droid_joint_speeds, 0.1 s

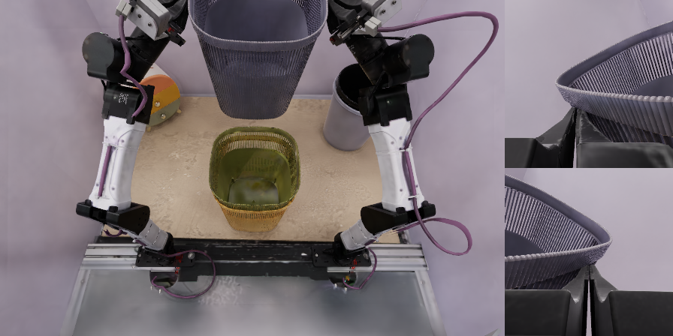R joints 15 90 123 7 -29 -14, 368 -129 678, 54 65 54, 43 -76 48, 0. L joints -15 91 122 9 29 13, 369 129 681, 53 -65 55, -43 -76 -49, 0. Camera -163 13 952, 48 -1 -88, 0 -100 1

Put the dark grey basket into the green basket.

[0.10, -0.33, -0.18, -0.27, 0.02, -0.04, 1.00, -0.10, -0.35, -0.20, -0.29, -0.06, 0.08, 1.00]
